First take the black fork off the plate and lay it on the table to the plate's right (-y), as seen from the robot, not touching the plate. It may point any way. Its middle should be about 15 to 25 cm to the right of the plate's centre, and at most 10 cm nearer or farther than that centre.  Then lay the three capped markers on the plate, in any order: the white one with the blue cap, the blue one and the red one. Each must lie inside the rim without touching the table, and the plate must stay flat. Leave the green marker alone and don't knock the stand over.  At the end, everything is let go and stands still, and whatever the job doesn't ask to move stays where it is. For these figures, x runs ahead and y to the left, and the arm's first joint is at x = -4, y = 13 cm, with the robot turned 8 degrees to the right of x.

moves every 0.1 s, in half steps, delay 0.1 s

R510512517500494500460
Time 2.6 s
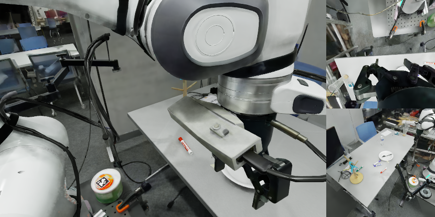C530 R529580307501600494456506590089e413484293

R519526533500488500460
R533540553501480502460
R544552568501474502467
R546554569503474501476
R550556572503472503486
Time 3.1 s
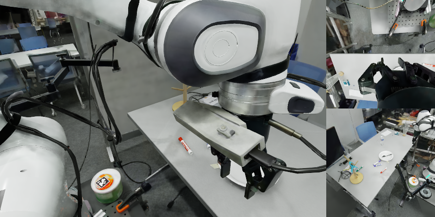C530 R532585313501600494449506586052e419482293

R553554573503472503500
R556554576503470503500
R548540557501478502500
R549540559501478502500
R552542562503476501500
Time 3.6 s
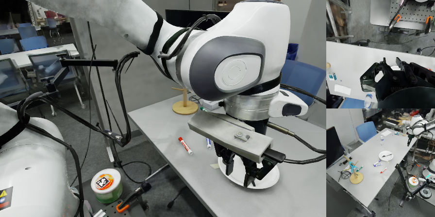C530 R539595325501600495436505576042e433479297

R556546571503472503500
R548538557503478503500
R549542561503478503500
R553546564503476501500
R557550573503474501500
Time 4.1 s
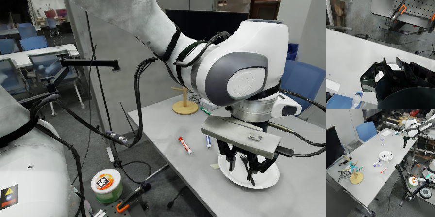C530 R546603336501600496425503566042e446479304

R547540560503480501500
R550544563501478502500
R554546566503476501500
R557550573503472501500
R549542559503478501500
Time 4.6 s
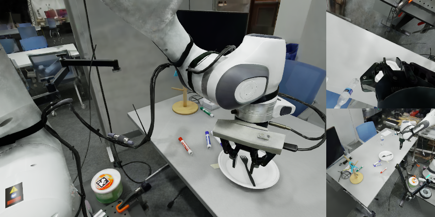C530 R552611347501600497416502554042e458480312

R550546563503478501500
R554548566503476501500
R558552575504474500500
R549542561503480501500
R551546565503478501500
